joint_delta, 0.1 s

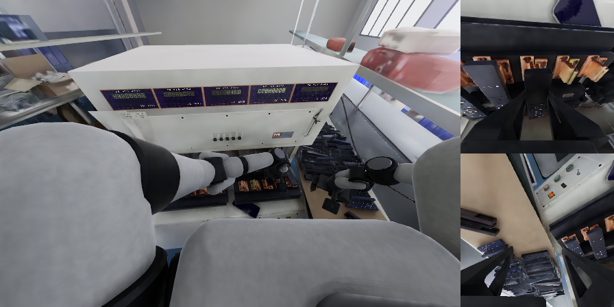R joints -35 93 -63 -120 -55 -20 -42, 338 -351 179, 11 -9 -99, 52 86 -2, 88. L joints -34 -12 -67 -61 -76 -17 -82, 471 -150 118, 22 19 -96, -14 98 16, 35. Torso joints 680. Base. Camera 65 60 715, 70 0 -72, 1 -100 0

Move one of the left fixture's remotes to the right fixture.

R500500500500500500500502 L500499500501497497501488 B500500500
